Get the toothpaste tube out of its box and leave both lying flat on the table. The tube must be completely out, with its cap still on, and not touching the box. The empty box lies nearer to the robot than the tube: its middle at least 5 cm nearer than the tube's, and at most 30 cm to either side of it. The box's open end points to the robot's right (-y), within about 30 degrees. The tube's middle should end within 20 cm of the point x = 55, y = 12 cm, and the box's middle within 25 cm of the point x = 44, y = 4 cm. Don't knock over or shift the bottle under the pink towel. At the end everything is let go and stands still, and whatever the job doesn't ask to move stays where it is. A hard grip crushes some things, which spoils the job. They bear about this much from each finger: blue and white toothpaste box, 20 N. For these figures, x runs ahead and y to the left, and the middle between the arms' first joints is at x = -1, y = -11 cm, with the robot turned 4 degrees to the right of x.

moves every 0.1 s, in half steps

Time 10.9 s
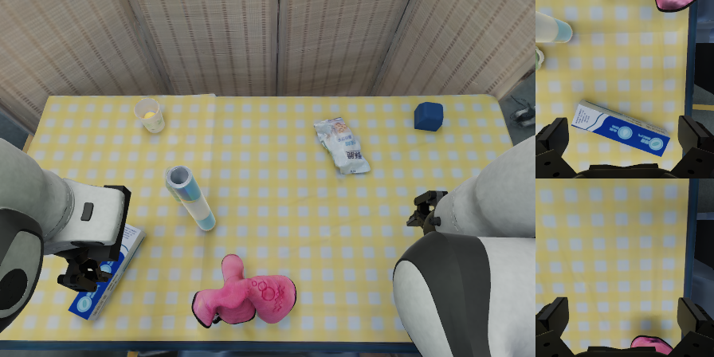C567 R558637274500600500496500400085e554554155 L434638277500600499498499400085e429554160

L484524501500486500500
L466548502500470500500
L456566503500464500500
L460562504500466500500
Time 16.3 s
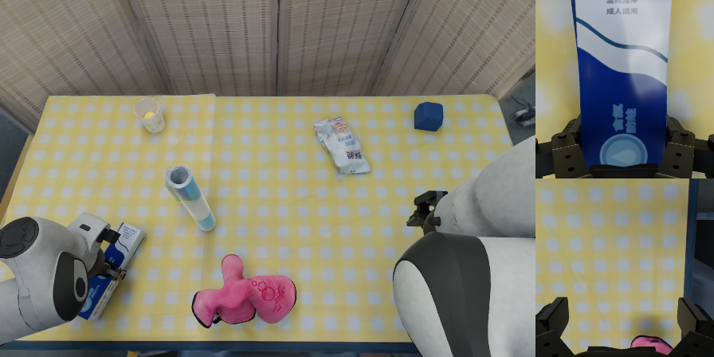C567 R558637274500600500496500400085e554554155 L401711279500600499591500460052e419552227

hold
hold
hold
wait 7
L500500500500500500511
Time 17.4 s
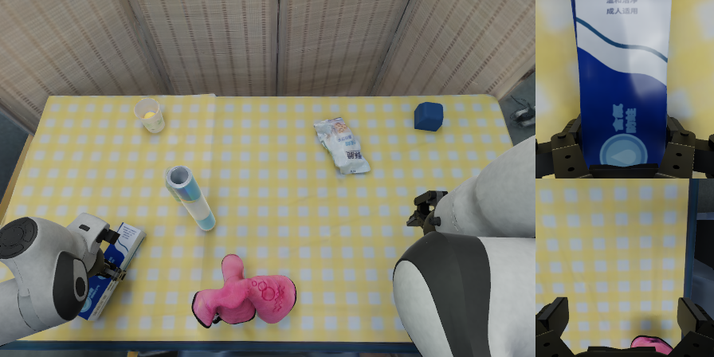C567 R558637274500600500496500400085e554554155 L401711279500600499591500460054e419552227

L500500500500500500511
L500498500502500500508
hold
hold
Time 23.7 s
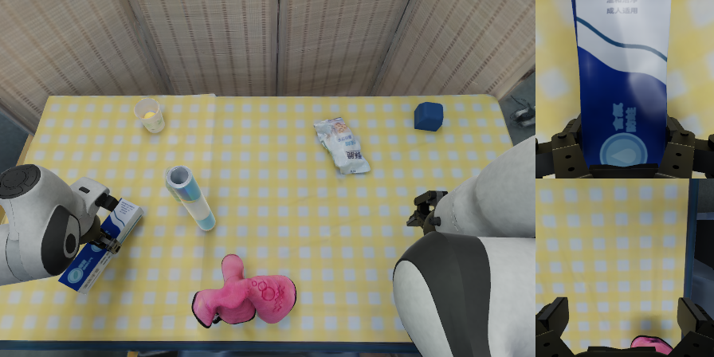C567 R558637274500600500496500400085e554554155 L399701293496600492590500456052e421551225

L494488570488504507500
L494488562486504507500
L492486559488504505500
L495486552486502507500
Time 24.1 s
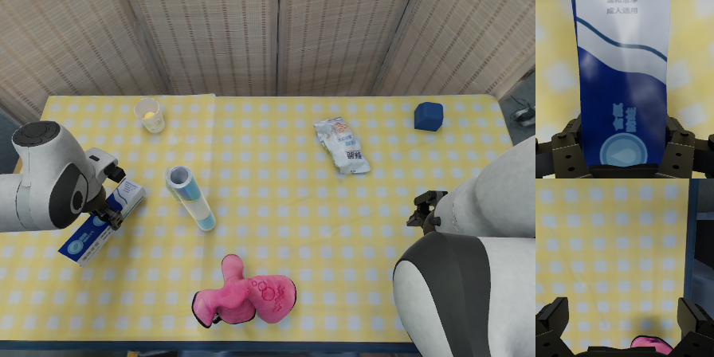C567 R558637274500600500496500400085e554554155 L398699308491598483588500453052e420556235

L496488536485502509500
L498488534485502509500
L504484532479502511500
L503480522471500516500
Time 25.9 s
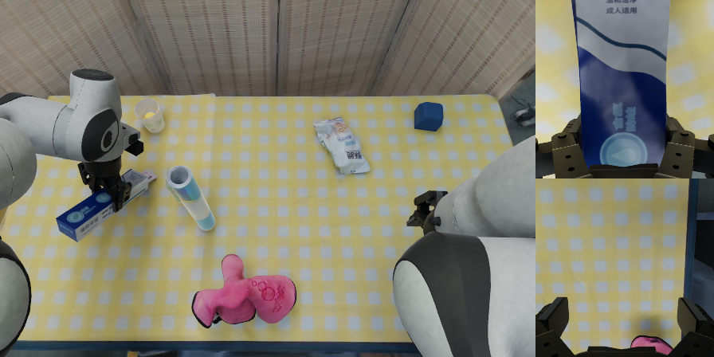C567 R558637274500600500496500400085e554554155 L398695315477588459588500452052e424565248

L480534461521500487500
L477524457515500491500
L482518465516500493500
L481522457515500491500
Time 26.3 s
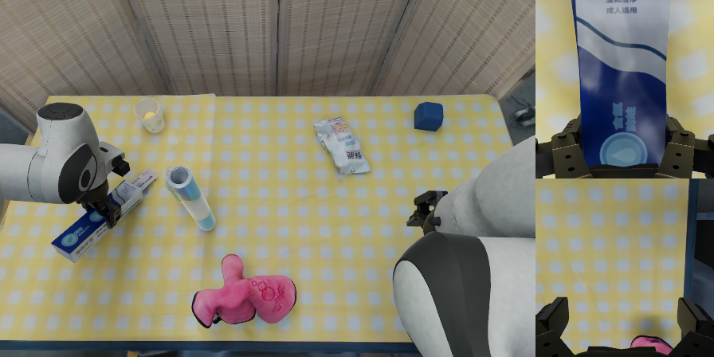C567 R558637274500600500496500400085e554554155 L394701306484594470588500453052e421559241

L471512446510500493500
L471502450
L479500453
L473500452
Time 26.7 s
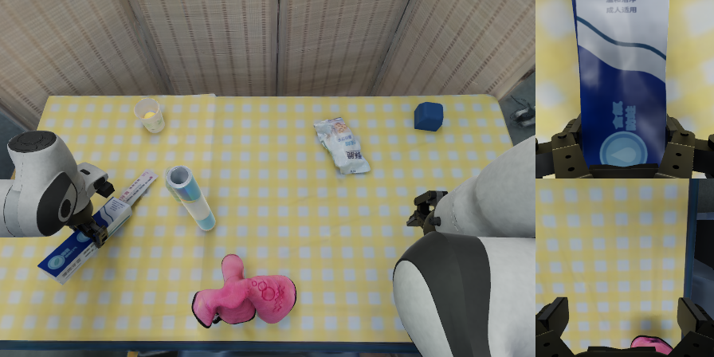C567 R558637274500600500496500400085e554554155 L388702296486595473588499453052e419556234

L469498448
L473498452
L473500452
L475500455
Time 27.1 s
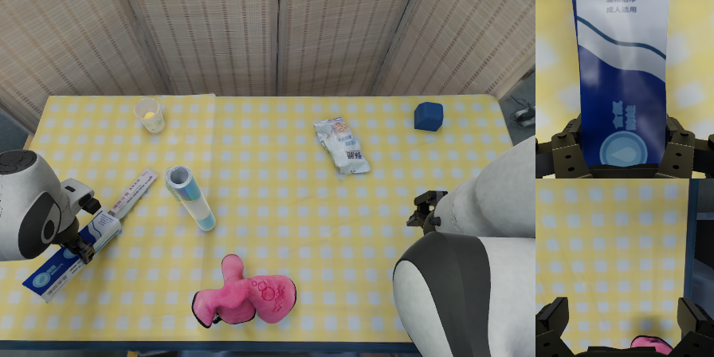C567 R558637274500600500496500400085e554554155 L383701286486595473588499453052e418553229

L475500453
L484498473
L489500483
L489502483
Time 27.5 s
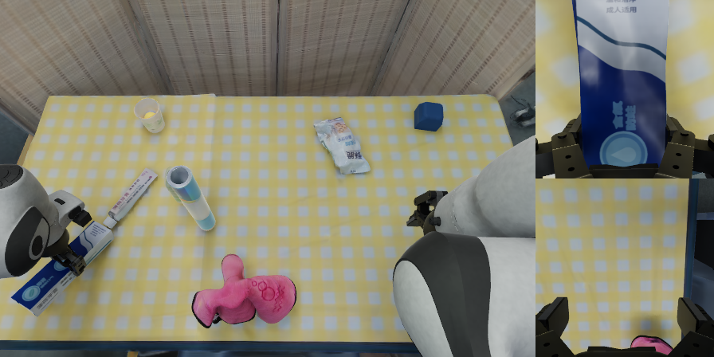C567 R558637274500600500496500400085e554554155 L379701280486595473588499453052e417552226

L486502475
L487500479
L491498487
L493500488
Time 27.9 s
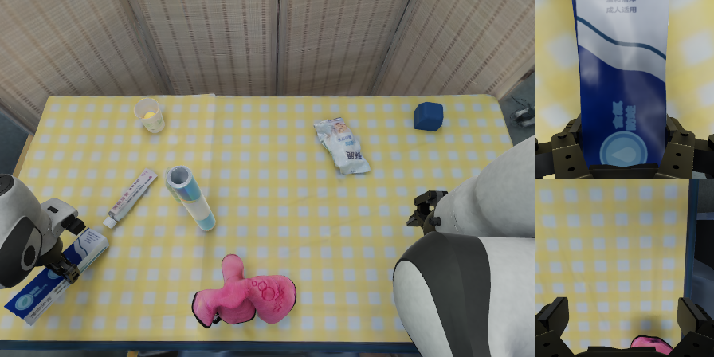C567 R558637274500600500496500400085e554554155 L377701276486595473588499453052e417551224

L493500488
L491502487
L491500489
L496500492
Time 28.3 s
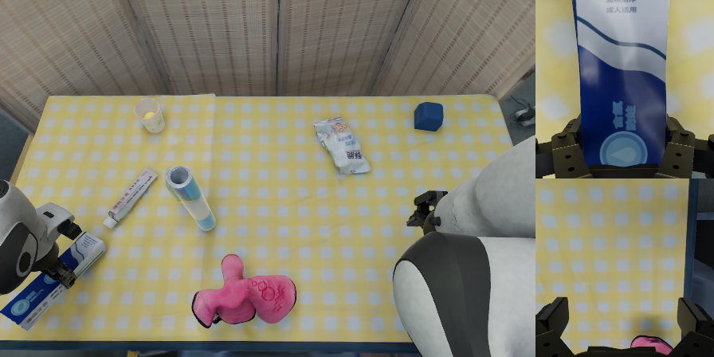C567 R558637274500600500496500400085e554554155 L376701273486595473588499453052e417551223

hold
hold
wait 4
L506500504504516496500
L512500505506530492500
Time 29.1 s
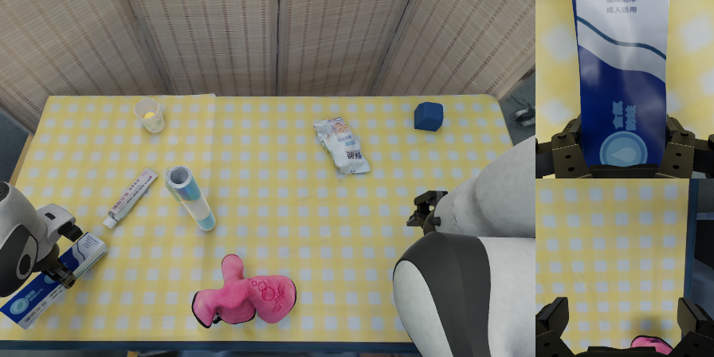C567 R558637274500600500496500400085e554554155 L376701274486596476584499445052e417550222

L516498505507534490500
L516496503507534490500
L516496507507536490500
L518496503505536490500
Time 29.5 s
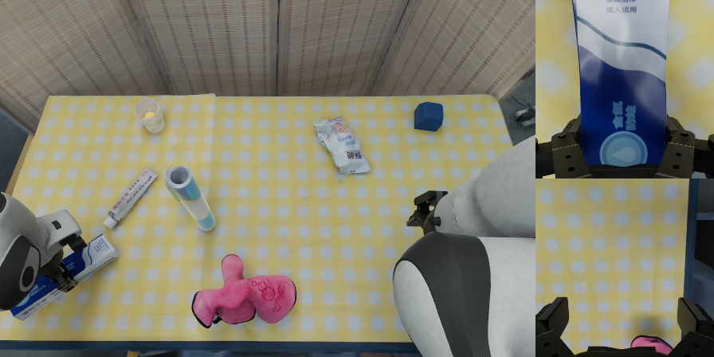C567 R558637274500600500496500400085e554554155 L380701275487598484566496425052e418549219

L516496505505534490500
L516496505505534490500
L516498505505534490500
L516498505505534490500
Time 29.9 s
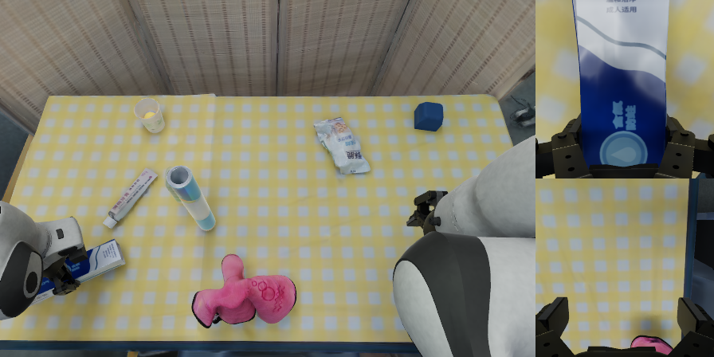C567 R558637274500600500496500400085e554554155 L383700276490599489547495412052e419549217

L516496505507536490500
L518496505507536490500
L518496503507534490500
L518496505505534490500
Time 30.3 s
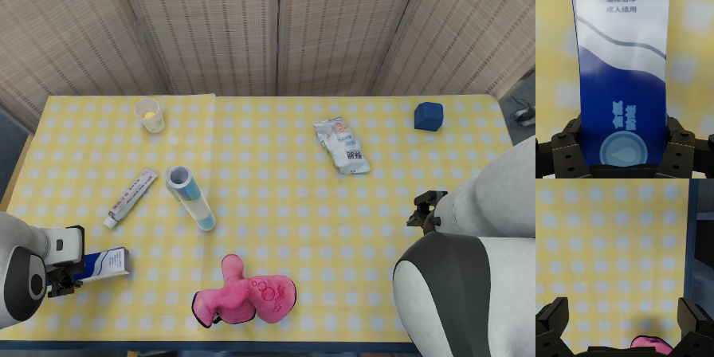C567 R558637274500600500496500400085e554554155 L387700277496600497519498402052e420548215

L531500508506528492500
L547504509504524494500
L565510508504516496500
L569512508502506498500
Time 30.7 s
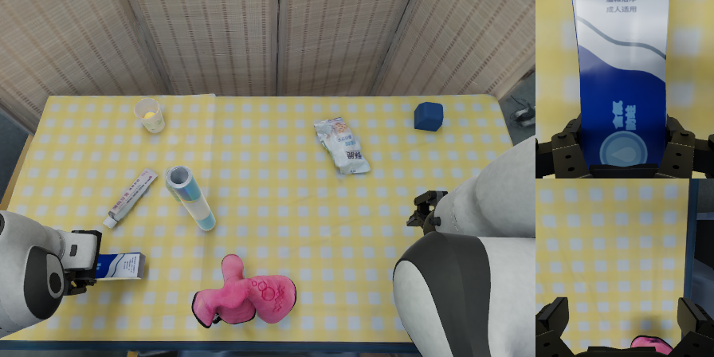C567 R558637274500600500496500400085e554554155 L395701279499600499504499400052e422548215

L558512506
L553514507
L542518505
L538518504
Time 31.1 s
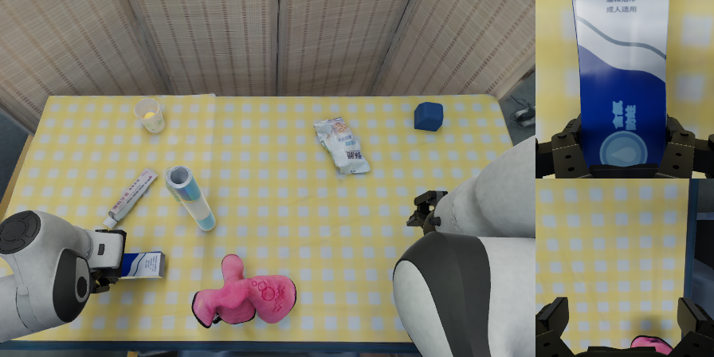C567 R558637274500600500496500400085e554554155 L407704280499600500503500400052e424548218

L530514504
L516508503
L508512502
L506516500
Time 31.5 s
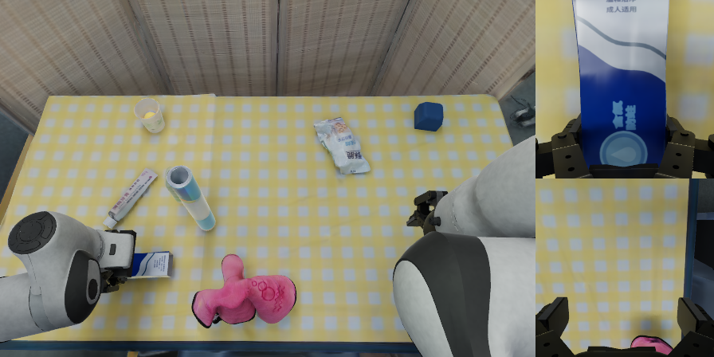C567 R558637274500600500496500400085e554554155 L410706280499600500503500400052e424549221

L508516502
L510514503
L508512504
L506514502
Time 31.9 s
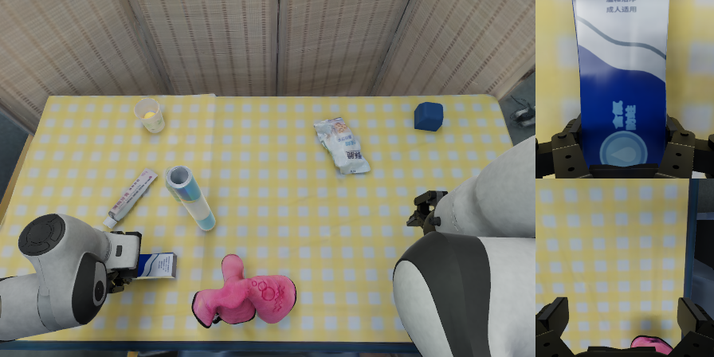C567 R558637274500600500496500400085e554554155 L412709280499600500503500400052e424550224

L506512502
L504506504
L502502502
hold
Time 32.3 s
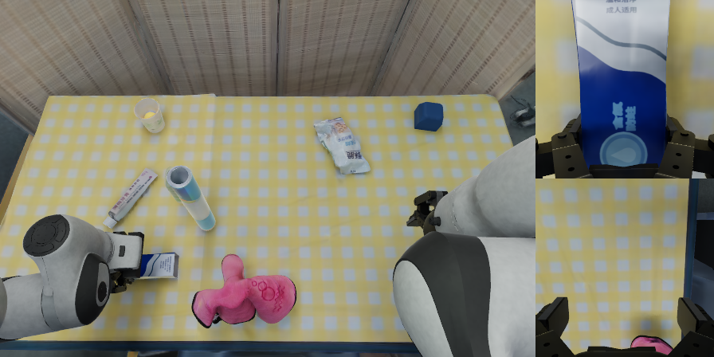C567 R558637274500600500496500400085e554554155 L413710280499600500503500400052e424551226

hold
hold
L498500500500502498533
L498500500500502498533
L500476500500500500530
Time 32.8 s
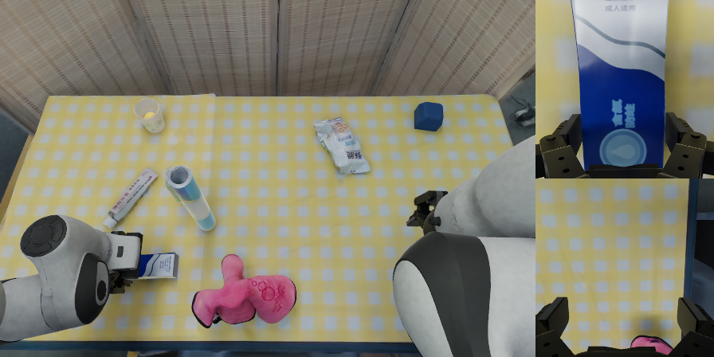C567 R558637274500600500496500400085e554554155 L413710280500600500503500400063e423551226

L502452502500500500522
L502410500500500500513
L500390494500500500506
L500380494
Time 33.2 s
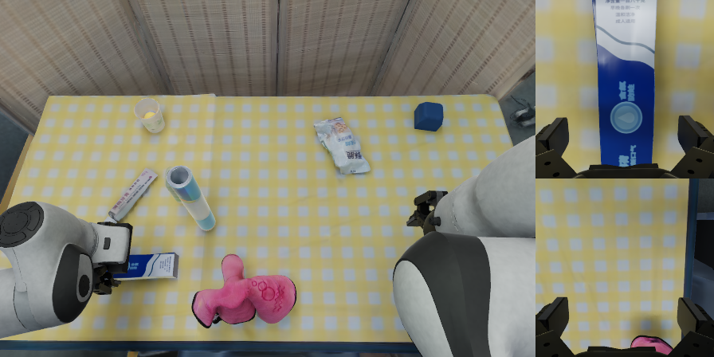C567 R558637274500600500496500400085e554554155 L413695281499600500503501400085e428546207

L502382496
L502384496
L502382498
L502432496
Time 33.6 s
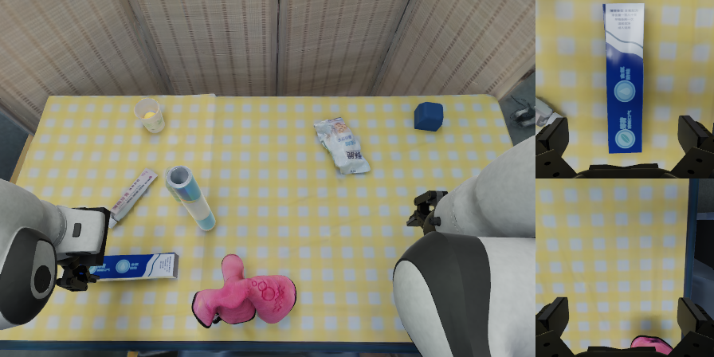C567 R558637274500600500496500400085e554554155 L412668281499600501504501400085e434547180

L502482498
L504516500
L502504502
L502494500
